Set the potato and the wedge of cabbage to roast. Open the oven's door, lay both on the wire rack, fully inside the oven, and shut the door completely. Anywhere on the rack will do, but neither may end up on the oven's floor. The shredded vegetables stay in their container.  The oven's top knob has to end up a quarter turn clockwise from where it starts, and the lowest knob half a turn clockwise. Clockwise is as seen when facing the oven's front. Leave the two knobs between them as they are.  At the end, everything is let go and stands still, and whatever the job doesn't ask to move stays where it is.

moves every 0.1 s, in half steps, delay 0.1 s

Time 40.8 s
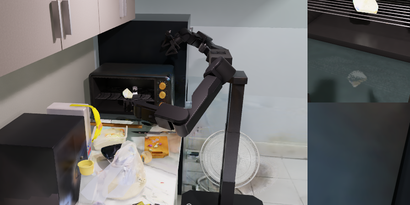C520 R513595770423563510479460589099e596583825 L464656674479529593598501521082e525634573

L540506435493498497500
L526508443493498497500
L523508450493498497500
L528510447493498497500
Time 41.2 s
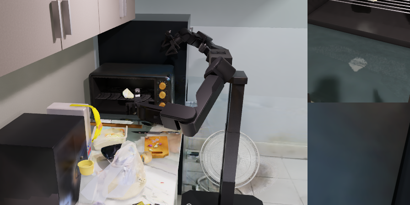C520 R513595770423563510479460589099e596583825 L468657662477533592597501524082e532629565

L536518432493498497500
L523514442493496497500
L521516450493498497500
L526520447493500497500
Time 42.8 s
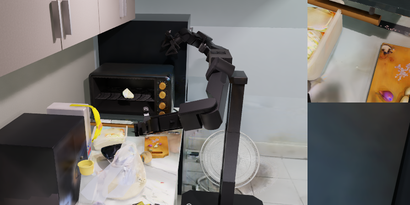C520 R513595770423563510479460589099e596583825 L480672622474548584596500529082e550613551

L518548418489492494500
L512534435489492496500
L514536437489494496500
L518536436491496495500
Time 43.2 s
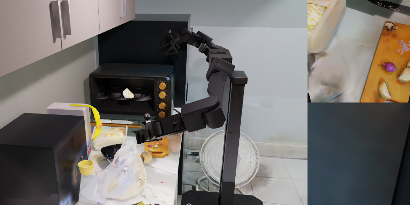C520 R513595770423563510479460589099e596583825 L482678611473552581595501531082e552611550

L518544422489492492500
L514534435489494494500
L514530447491494495500
L515530453493496495500
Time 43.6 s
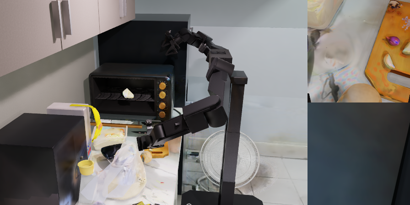C520 R513595770423563510479460589099e596583825 L484683601472555578594501533082e554610550

L519530453493496493500
L514524457493496495500
L513522464493498497500
L511518470493496497500
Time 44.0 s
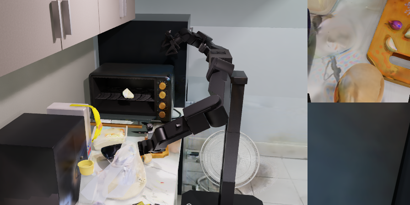C520 R513595770423563510479460589099e596583825 L485686595471557577594501534082e554609549

L512518472493496495500
L516516473495498495500
L512516474495498497500
L512518474493498495500
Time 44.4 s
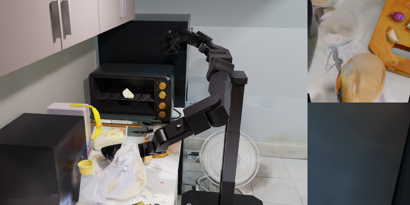C520 R513595770423563510479460589099e596583825 L486688592471558576594501535082e554609549

L513516478495498495500
L509510482
L508510487
L508508489
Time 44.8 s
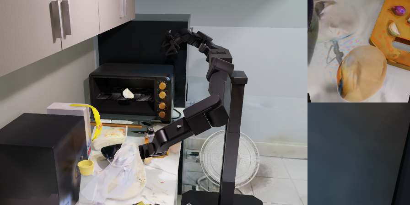C520 R513595770423563510479460589099e596583825 L486689591471559575593501536082e554609549

L509508491
L509508491
L509508491
L505504493
L501502496
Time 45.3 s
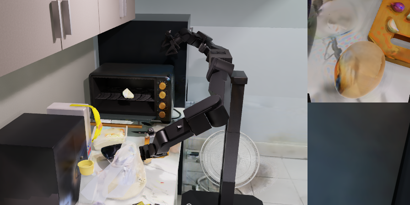C520 R513595770423563510479460589099e596583825 L487690590471560575593500536082e554609549

hold
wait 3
L498514510500500500509
L494528523500500500509
L491536534500500500506
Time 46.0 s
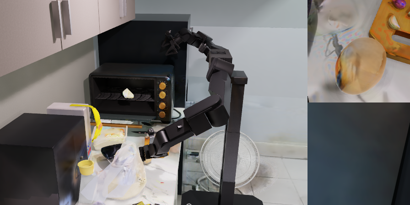C520 R513595770423563510479460589099e596583825 L487691589471562573593501536087e554610549

L491540546
L495524535
L492516528
L490516524
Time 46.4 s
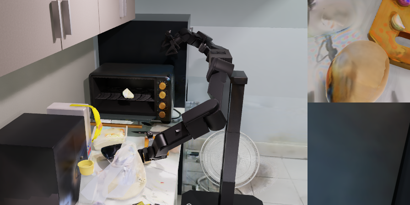C520 R513595770423563510479460589099e596583825 L486697594471562573593500536090e552615551

L489518530
L492512528
L491506522
L488504516
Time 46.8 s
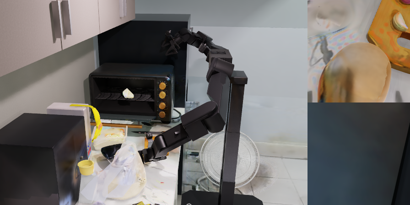C520 R513595770423563510479460589099e596583825 L486700597472562573593500536090e551618552

L487506522
L486506526
L488506524
L485506521
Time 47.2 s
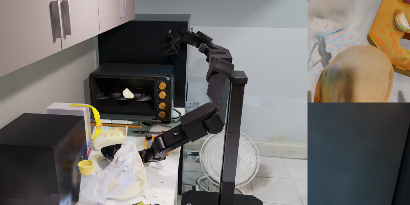C520 R513595770423563510479460589099e596583825 L485702599472562573593500536090e551619552

L488502516
L490498514
L492496511
L492496511
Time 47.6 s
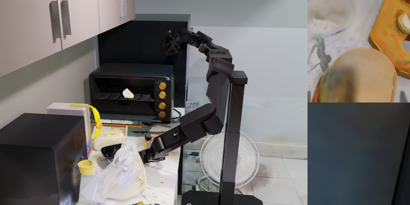C520 R513595770423563510479460589099e596583825 L484703600472562573593500536090e550620553

L492496511
L492496511
L493496509
L497498507
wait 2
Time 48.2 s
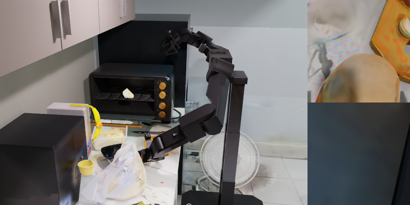C520 R513595770423563510479460589099e596583825 L483702601471562573593500536090e550621553

hold
L500498502502500500460
L500498502502500500460
L500500500500500500460
L500500500500500500460
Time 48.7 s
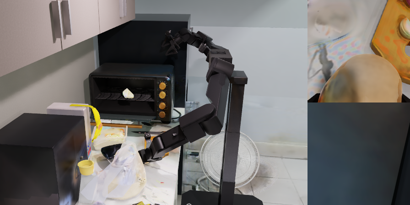C520 R513595770423563510479460589099e596583825 L483702601471561573593500536064e550621553

L500500500500500500460
L500500500500500500460
L499458508504502501490
L500416514506504501490
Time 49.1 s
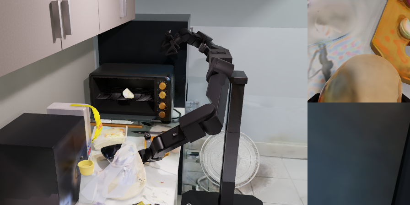C520 R513595770423563510479460589099e596583825 L483702601471562573593500537064e550620553

L500386526509508505490
L490374524507508509490
L490386552511510508490
L496400578515512508490
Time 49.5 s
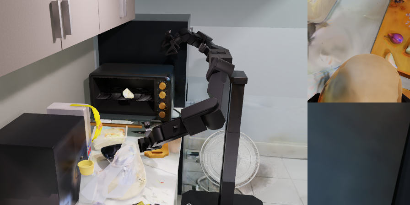C520 R513595770423563510479460589099e596583825 L483685605473558577594498535064e552613551

L501420583515512508490
L500438577511512506490
L497448573511510506490
L498460551509506507490
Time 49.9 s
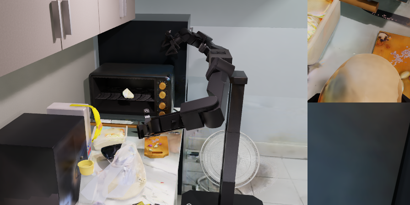C520 R513595770423563510479460589099e596583825 L482672618476551582596498529064e551611551

L503462558511508504490
L500458563510508502490
L496448580513510506490
L503462558511508504490
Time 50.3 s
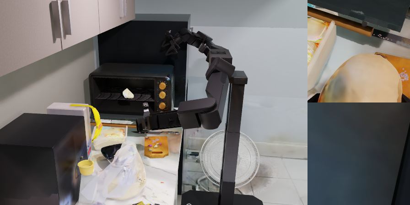C520 R513595770423563510479460589099e596583825 L480666628478546586596498526064e549613552

L506468554509508505490
L501468561509506503490
L501456583515508504490
L508466564511510504490
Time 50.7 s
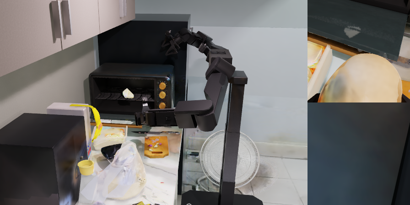C520 R513595770423563510479460589099e596583825 L479661638479541589597498524064e546617554

L509476557509508503490
L504476562509506503490
L503468583513510504490
L510472565511510504490
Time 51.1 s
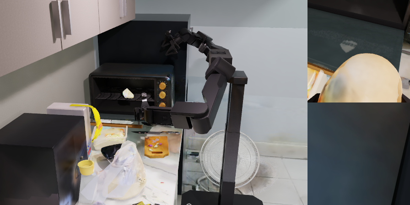C520 R513595770423563510479460589099e596583825 L478658649481537591598498521064e542621557

L507480560509508503490
L506484564509506503490
L502480579513506504490e471546537
L510482565510508502490e478538530
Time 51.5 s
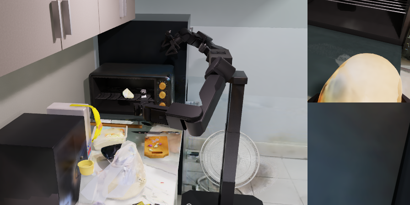C520 R513595770423563510479460589099e596583825 L478656661483532593598498518063e537627562

L509486559509506503490
L504494562507504503490
L504494574509506505490
L508490562509508503490
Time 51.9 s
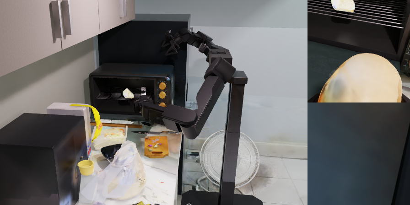C520 R513595770423563510479460589099e596583825 L478655673486527595599498515063e532634568

L502494552506506501490
L495498556505502503490
L491498570507502503490
L501496557508504501490
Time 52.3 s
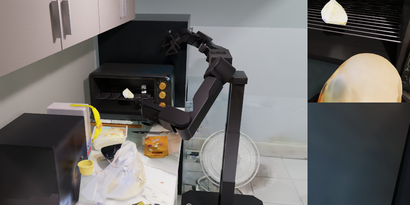C520 R513595770423563510479460589099e596583825 L478655685489522597599499512063e527640576

L498502551506504501490
L488506554505502503490
L486504565506500501490
L499496557508502501490
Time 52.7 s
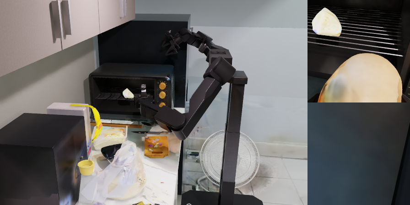C520 R513595770423563510479460589099e596583825 L478656697491518598600499509063e522645585

L498498541504502501490
L490502530502500502490
L486502528
L495498531504502501490
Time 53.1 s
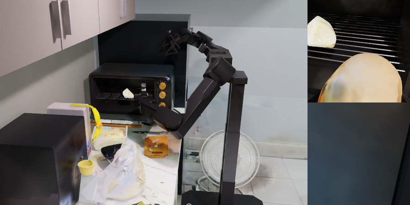C520 R513595770423563510479460589099e596583825 L478656706493515599600499507063e519649592

L498498525
L493500517
L494498515502500502490e499510516
L494498515e499512518
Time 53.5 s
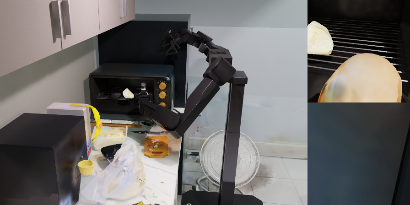C520 R513595770423563510479460589099e596583825 L478657711494514599600500506063e517650596

L494498515
L494502511
L495502505
hold
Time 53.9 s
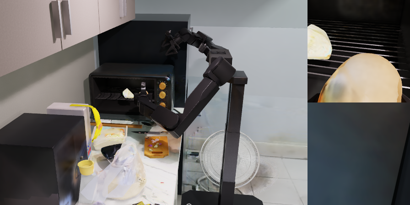C520 R513595770423563510479460589099e596583825 L478656714495513599600500505063e517651599

hold
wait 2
L496504529
L495508557
L501506571
